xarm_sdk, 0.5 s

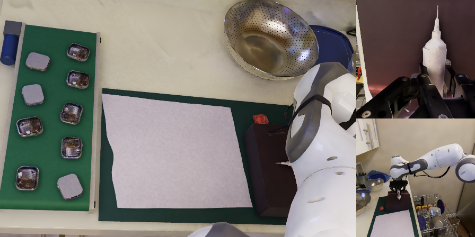R 489 -571 85, 1 -1 -100, 100 -9 1, 27. Camera 145 -9 859, 49 -30 -82, -16 -96 25
arm.set_servo_cartesian([489.2, -570.9, 84.9, 179.5, 0.3, 85.0])
arm.set_gripper_position(257)

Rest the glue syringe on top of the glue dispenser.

arm.set_servo_cartesian([491.2, -558.9, 98.6, 179.5, 0.2, 85.0])
arm.set_gripper_position(738)
